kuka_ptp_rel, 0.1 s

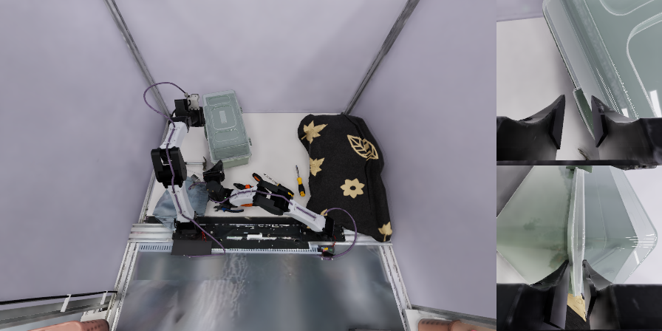R joints 73 149 100 47 62 -89, 329 197 110, 98 20 -3, 3 1 100, 18. L joints 5 118 100 -21 16 4, 564 308 170, 78 -21 -59, -18 -98 12, 33. Camera -177 29 982, 49 2 -87, 1 -100 -2

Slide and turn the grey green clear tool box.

R: PTP_REL {A1 -0.15, A2 1.08, A3 2.47, A4 -1.58, A5 1.31, A6 0.31}
R: GRIP(0.0)
L: PTP_REL {A1 -0.92, A2 0.61, A3 0.98, A4 -0.21, A5 -0.82, A6 -0.61}
L: GRIP(35.1)
